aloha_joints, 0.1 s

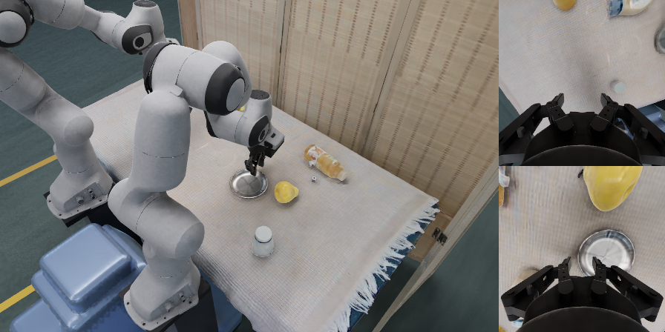R joints 9 20 7 -138 -6 157 52, 476 -112 41, 0 -1 -100, -97 -24 0, 45. L joints 8 -22 -2 -154 -1 133 -17, 382 295 217, -1 0 -100, -35 -94 0, 78. Camera -188 -752 1057, 47 48 -74, 72 -70 0
[0.147, -0.376, -0.029, -2.696, -0.015, 2.313, -0.296, 0.91, 0.157, 0.344, 0.115, -2.400, -0.105, 2.736, 0.904, 0.53]

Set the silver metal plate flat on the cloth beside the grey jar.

[0.147, -0.376, -0.029, -2.696, -0.015, 2.313, -0.296, 0.92, 0.161, 0.379, 0.109, -2.385, -0.110, 2.758, 0.910, 0.53]
